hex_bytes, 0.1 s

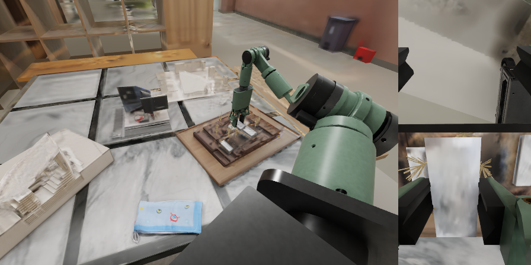R 200 590 773, 1 100 0, 84 -1 55, 34. L -629 584 -34, 1 100 1, 74 -1 68, 75. Base. Head -44 40. Camera 757, 0 65 76, 100 0 0

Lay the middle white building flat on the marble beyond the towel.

8426D18A58387E286FFFF800800800800800800000800800800800800
